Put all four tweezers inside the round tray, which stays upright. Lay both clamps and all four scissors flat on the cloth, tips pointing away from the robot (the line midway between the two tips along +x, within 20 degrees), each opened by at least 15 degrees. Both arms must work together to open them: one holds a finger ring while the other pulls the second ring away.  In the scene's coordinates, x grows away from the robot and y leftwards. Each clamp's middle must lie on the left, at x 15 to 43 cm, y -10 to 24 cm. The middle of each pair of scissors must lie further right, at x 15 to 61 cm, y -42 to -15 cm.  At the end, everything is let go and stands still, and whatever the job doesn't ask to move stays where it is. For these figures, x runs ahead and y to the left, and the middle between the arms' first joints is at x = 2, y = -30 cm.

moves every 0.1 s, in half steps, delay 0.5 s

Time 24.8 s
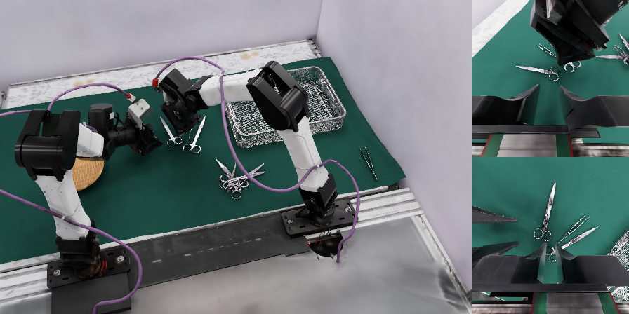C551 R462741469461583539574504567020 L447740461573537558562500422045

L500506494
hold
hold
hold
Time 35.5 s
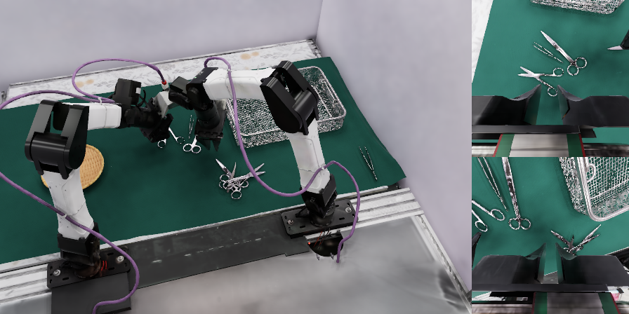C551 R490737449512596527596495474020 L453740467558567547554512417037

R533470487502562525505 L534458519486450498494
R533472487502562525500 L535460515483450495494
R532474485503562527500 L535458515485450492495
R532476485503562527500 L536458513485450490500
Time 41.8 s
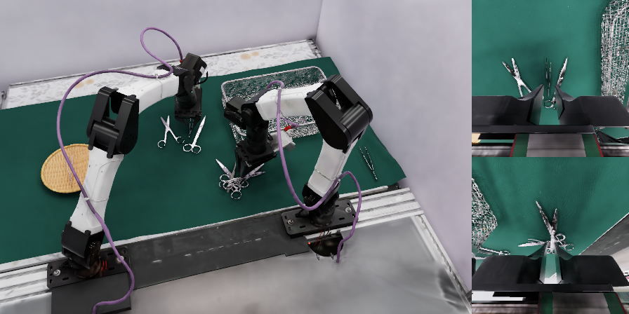C551 R511746430500600501539501408016 L470745481504590544600497497027

L497532495
L500512497
L497512497
L495512496
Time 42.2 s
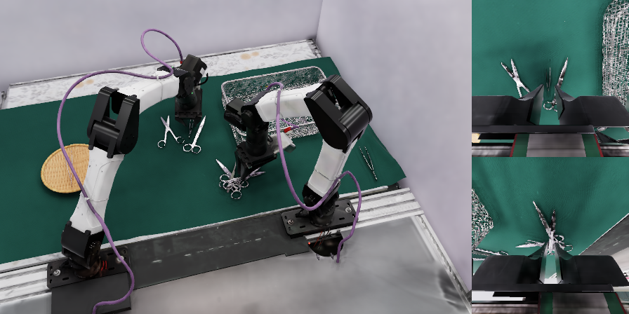C551 R511747430500600501539501408016 L470747481504590544600498497027

L497512495
L495512493
L495512493496500502474
L495512493496500502474
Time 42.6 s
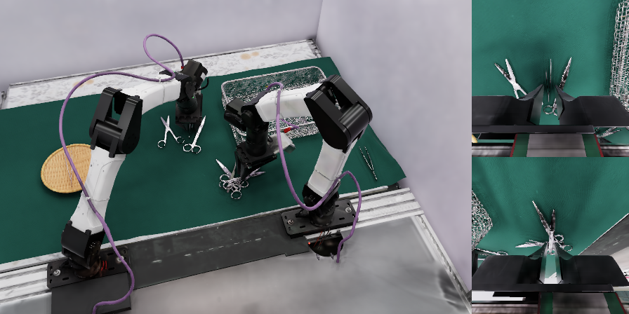C551 R511747429500600500539500408016 L470751481503590543600498497026

L494512492495500503485
L492512491496500505495
L492512491496500505495
L492512491496500505495
L491512492496500505495
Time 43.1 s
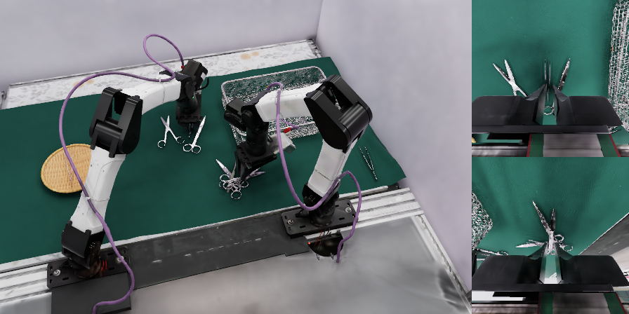C551 R511747429500600500539500408016 L470751481504590543600497496011

L491512492496500505495
L491512492496500505495
L492512491496500505495
R498506499 L497490503503500500496
R497512497 L502468513508500497495
R497514500 L507440522517500493495
R496514502 L512412529522500490496
R493510502 L513408530523500489495
R494506500 L513410530523500489495
R496502502 L515410529522500490495
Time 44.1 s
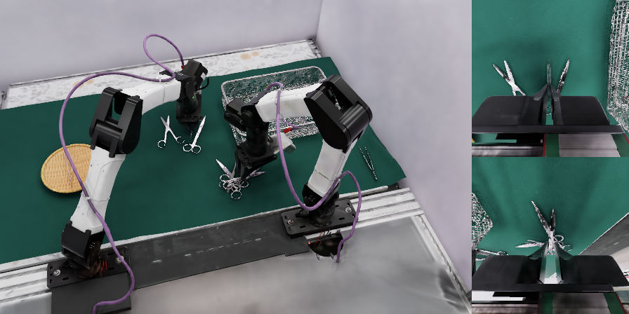C551 R511747429500600500539500408016 L470751481504590544600497496005

R496502502 L513412527522500490495
R497502500 L512412526522500490495
R497502500 L510412528522500490495
L512412526522500490495
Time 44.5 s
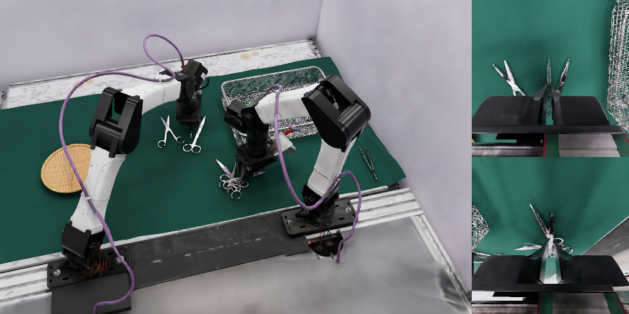C551 R511749429500600500538500408016 L470751481504590544600497496005

L501400520521500492495
L488402511517500493495
R498500499501500498484 L458430490508496497495
R498500499500500500484 L433462470500492500495
R500500500501500498490 L411492456493490505495
